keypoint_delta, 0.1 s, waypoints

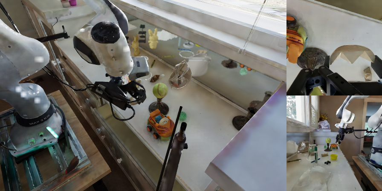R -46 490 504, 13 95 30, -83 -6 55, 74. Camera 587, 0 69 73, 100 0 0

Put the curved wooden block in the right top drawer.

R483518444464499523531502479
